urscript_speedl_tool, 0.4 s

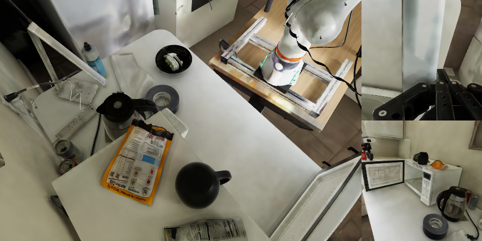R 519 636 134, -18 97 -14, 74 4 -67, 0. Camera 922, 0 89 45, 100 0 0

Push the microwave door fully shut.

speedl(in_tool([0.013, -0.139, 0.001, 0.02, -0.08, 0.08]), a=5)
rq_move(255)
